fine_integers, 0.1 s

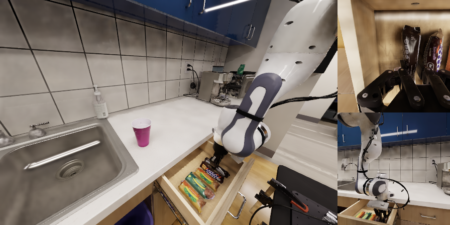R 424 -89 57, 0 0 -100, 5 100 1, 27. Camera 313 381 553, 65 -63 -42, -68 -73 3
42400,-8861,5653,820,31370,78,2665

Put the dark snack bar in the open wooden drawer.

42383,-8852,5753,825,31419,-8,3511
